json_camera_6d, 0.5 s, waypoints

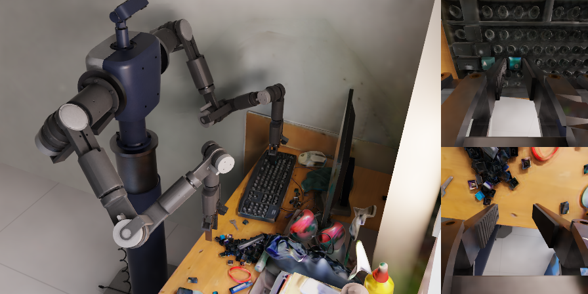R -30 286 1697, 0 83 56, -31 53 -79, 48. L 228 56 2161, 0 82 57, -31 54 -78, 23. Camera 1300, 0 -83 -56
{"right": {"position": [-0.030, 0.286, 1.697], "rotation": [0.950, 0.175, -0.258, -0.312, 0.532, -0.787], "gripper": 0.048}, "left": {"position": [0.228, 0.056, 2.161], "rotation": [0.949, 0.177, -0.259, -0.314, 0.537, -0.783], "gripper": 0.023}}

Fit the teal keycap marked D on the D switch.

{"right": {"position": [-0.030, 0.286, 1.697], "rotation": [0.950, 0.175, -0.259, -0.313, 0.531, -0.787], "gripper": 0.050}, "left": {"position": [0.219, 0.039, 2.140], "rotation": [0.950, 0.180, -0.255, -0.313, 0.541, -0.781], "gripper": 0.031}}
